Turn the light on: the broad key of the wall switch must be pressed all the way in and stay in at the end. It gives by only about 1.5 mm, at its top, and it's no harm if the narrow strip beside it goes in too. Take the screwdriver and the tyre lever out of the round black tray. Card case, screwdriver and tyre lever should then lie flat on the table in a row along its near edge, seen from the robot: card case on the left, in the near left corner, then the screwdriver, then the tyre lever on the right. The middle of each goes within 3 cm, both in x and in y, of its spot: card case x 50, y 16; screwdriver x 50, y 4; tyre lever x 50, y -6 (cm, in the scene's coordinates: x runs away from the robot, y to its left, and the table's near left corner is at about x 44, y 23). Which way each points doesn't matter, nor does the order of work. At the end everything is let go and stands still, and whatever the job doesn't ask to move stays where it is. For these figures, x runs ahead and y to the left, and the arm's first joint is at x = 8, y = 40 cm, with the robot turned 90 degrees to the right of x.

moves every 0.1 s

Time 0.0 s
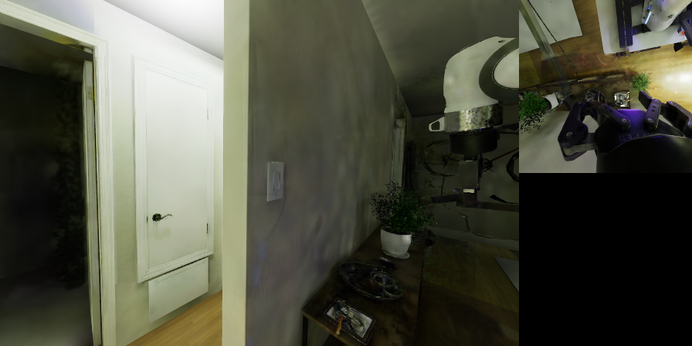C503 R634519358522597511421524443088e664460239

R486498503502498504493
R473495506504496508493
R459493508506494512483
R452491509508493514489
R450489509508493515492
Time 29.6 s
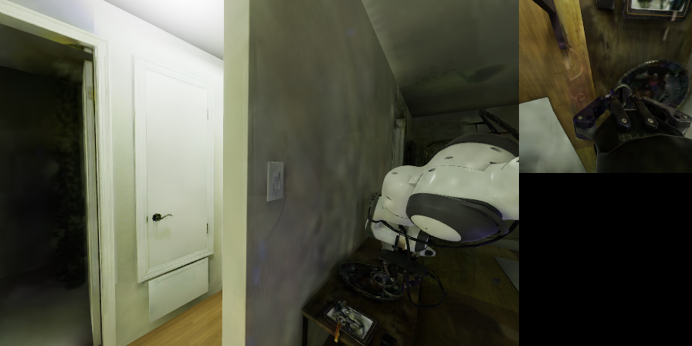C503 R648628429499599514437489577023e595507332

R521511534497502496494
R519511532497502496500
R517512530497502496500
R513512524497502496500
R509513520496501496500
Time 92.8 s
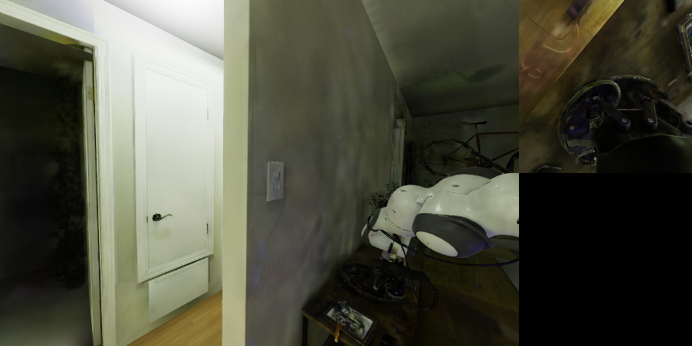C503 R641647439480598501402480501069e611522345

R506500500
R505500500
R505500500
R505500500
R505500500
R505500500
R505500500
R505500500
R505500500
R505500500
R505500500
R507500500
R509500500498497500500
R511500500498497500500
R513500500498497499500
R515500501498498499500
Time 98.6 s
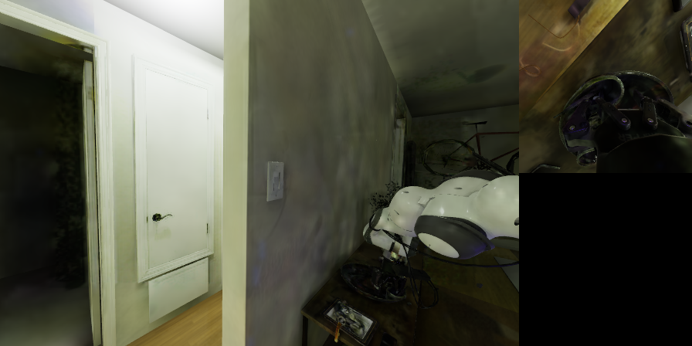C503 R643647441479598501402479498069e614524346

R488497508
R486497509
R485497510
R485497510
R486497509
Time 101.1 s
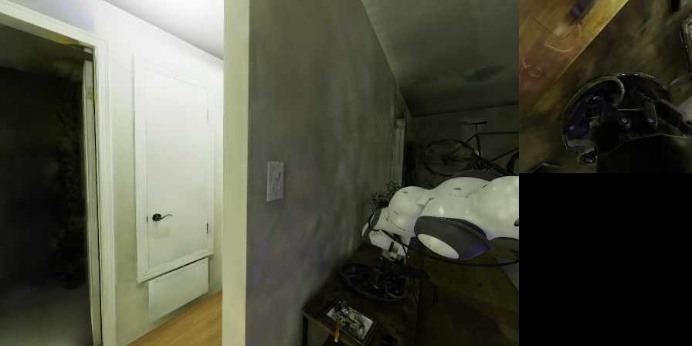C503 R643646441481598500402481498069e613523346

R510448496499504498500
R510452497500511497500
R509460497500518496500
R511468497501523494460
R513474499502525493460
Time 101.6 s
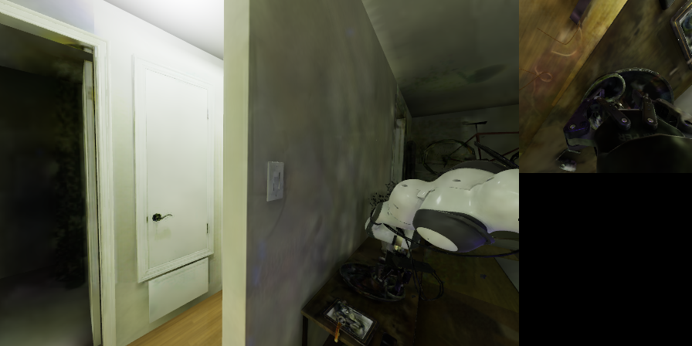C503 R648639441485599503402485514061e611519344

R516476502503527492460
R517476504504528492462
R518476507505528492471
R519477508505528492480
R520478509505528492489
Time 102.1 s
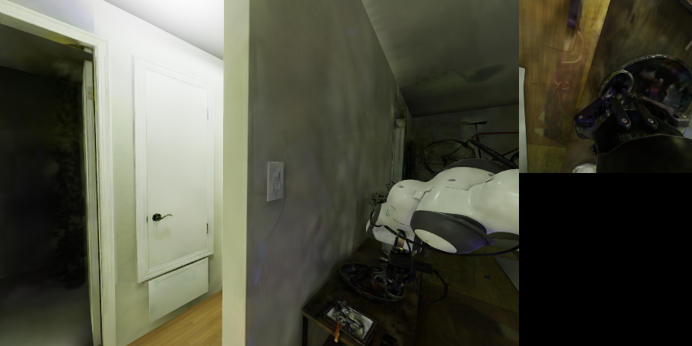C503 R655637441496600508411493544019e607518343

R521480509505528491500
R521481510506528491500
R521481510506528490500
R520481511506528490500
R519480511505526491500
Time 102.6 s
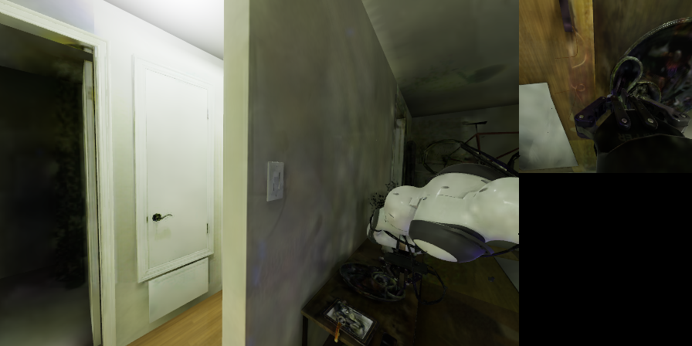C503 R663636442507599510428498569018e605521342

R514480510505520492500
R512480511504517493500
R510480511504515493500
R510480512504515493500
R509480513503513493500
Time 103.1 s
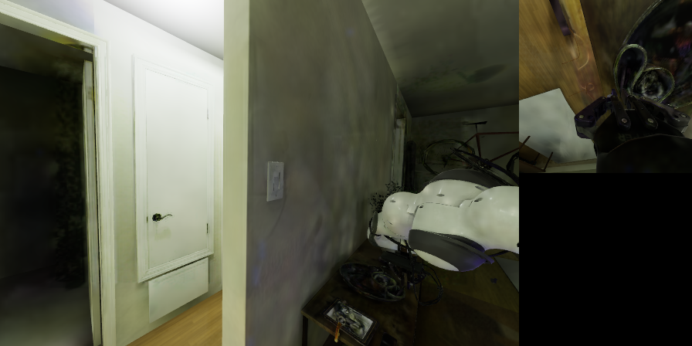C503 R668636442515598510446499584018e603525341

R508480513503513493500
R508480513503512493500
R507480513503511494500
R504480512502507495500
R501480511502504495500
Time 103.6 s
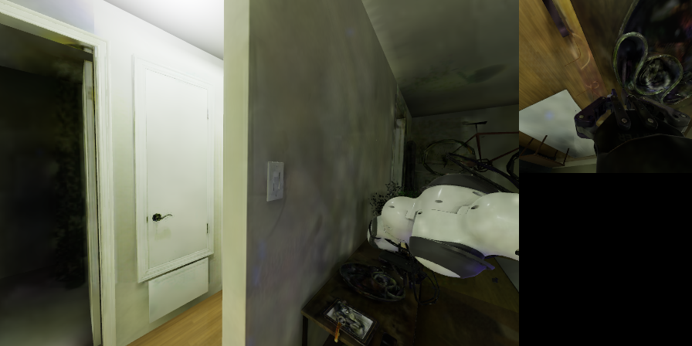C503 R671635443520598510456500590018e603528342

R499480511501503496500
R498479510501502496500
R498479510501501497500
R498479510501501497500
R497483508
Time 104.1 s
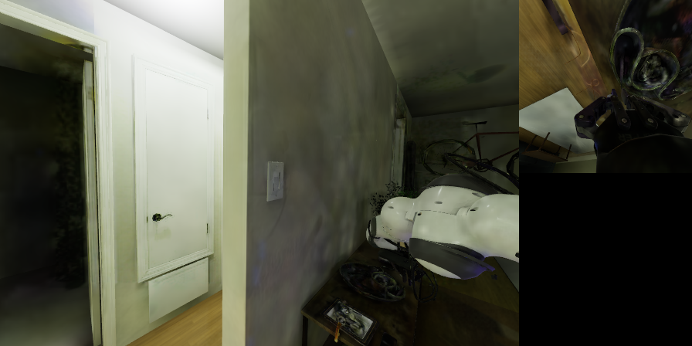C503 R672633444522597511458500591018e602528341

R496489504
R497495500
R499499498
R500501497
R501501498
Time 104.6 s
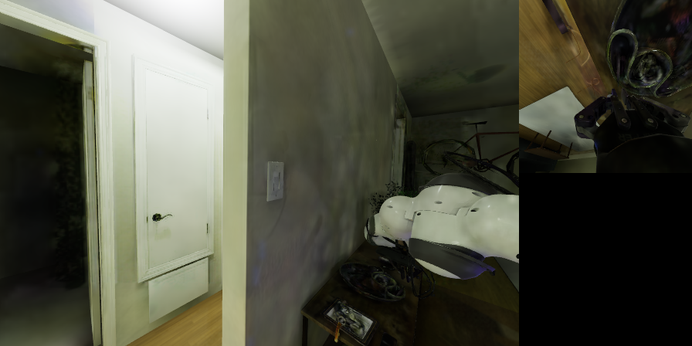C503 R671630446524597511458500591018e601528341

hold
hold
hold
hold
hold
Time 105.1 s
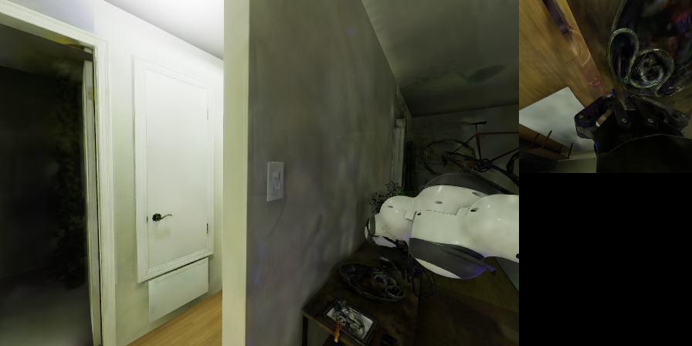C503 R671630445524597510459500591018e602528341

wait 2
R499507502498497504500
R500513504497495508500
R501518507496493510500
R502519510496493512500
R500514511497494510500
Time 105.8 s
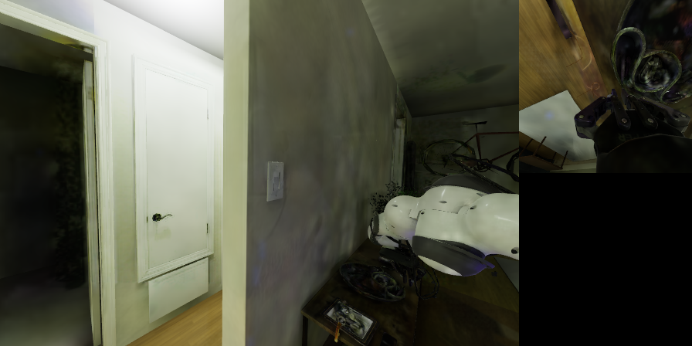C503 R673635445516598506455502589018e607528344

R498510511499495508500
R495509510500496505500
R492510508500497504500
R492511506500498503500
R494512505
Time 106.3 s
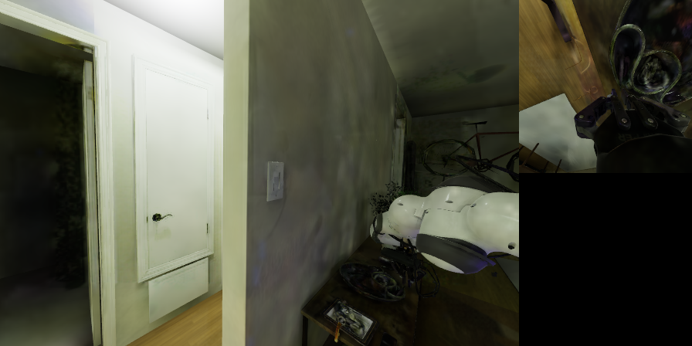C503 R673637446511599505453501588018e612529346

R496513505
R498514505
R498515505
R498512505
R498510505e506502503
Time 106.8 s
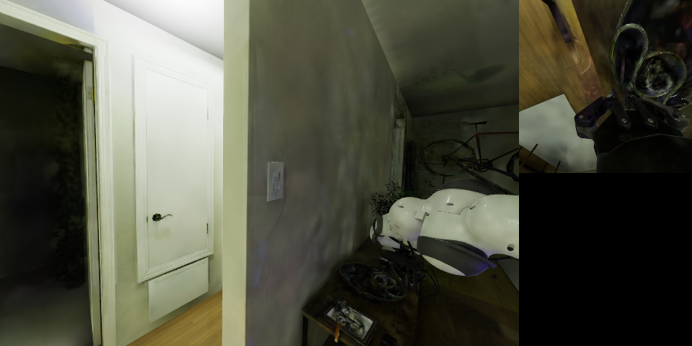C503 R672640446511599504452502588018e613531346

R498507506e505501502
R498505506
R499503506
R499503506
R499503505
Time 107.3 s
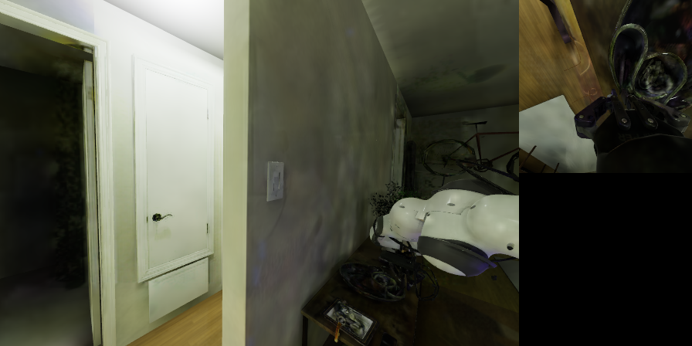C503 R672641447510599504452501588018e614531347

R500502504
R501501503
R501500501
hold
hold
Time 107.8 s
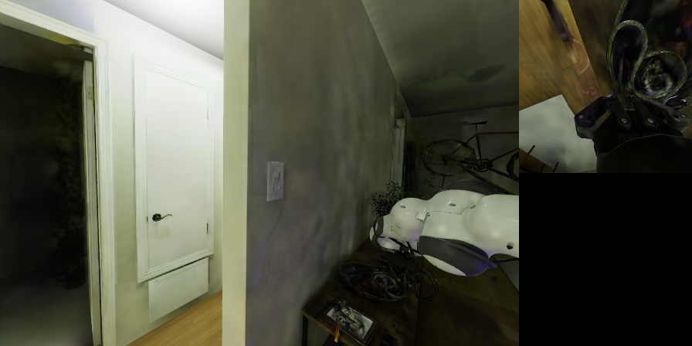C503 R672641448510599505451500587018e614531347

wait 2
R498499499499500502494
R496499499498500504494
R496498499498500504484
R496498498498500504488
R496498497498500503491
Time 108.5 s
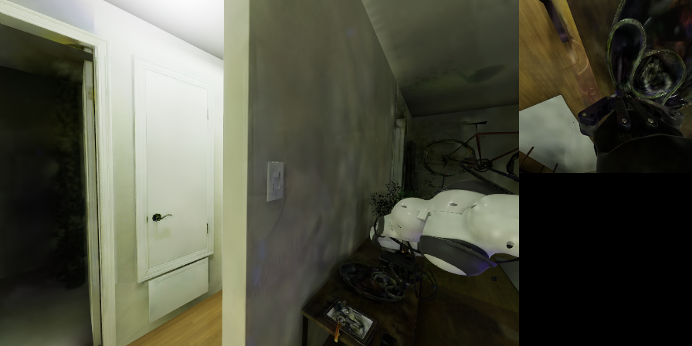C503 R672642448509599506452499588003e615531347

R496498496497500503500
R496498495497500503500
R496498495497500503500
R497498496498500502498
R498498498
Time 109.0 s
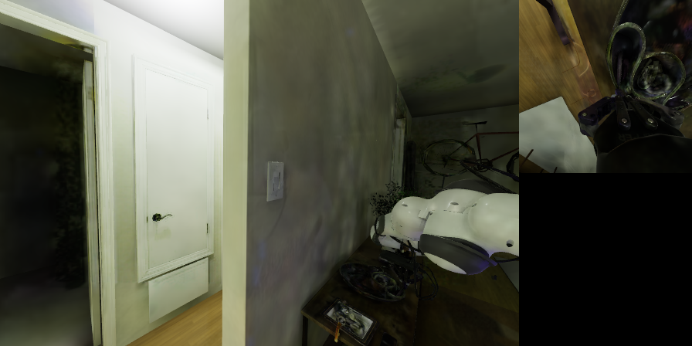C503 R672641448507600504452500588002e616531347

R498499499
hold
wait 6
R500492500
R500483499
R500471498501500499498
